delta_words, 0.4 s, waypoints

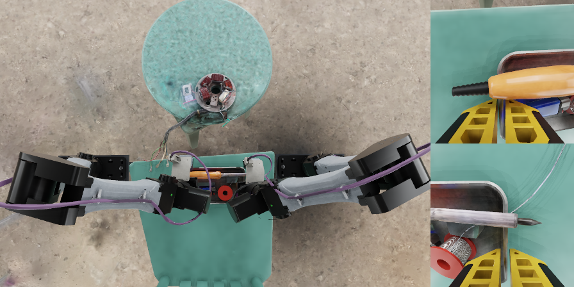R 111 869 -82, -19 98 0, 98 19 1, 5. L -68 871 -70, 17 98 3, 99 -17 1, 5. Camera 854, 2 100 7, 100 -2 0

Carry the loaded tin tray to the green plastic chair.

R right 2 down 10 near 1 cw 1 close 5 L left 4 down 6 away 5 tipaway 2 tipright 1 close 5
